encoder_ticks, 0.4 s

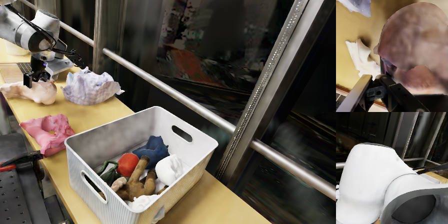R joints 36 51 17 -89 2 141 -85, 418 573 56, -16 19 -97, -76 -65 0, 65. Camera 299 -412 538, 61 63 -48, 78 -59 22
2458,2627,2243,1031,2067,3649,1082,65

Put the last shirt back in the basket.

2459,2630,2243,1036,2067,3651,1080,11
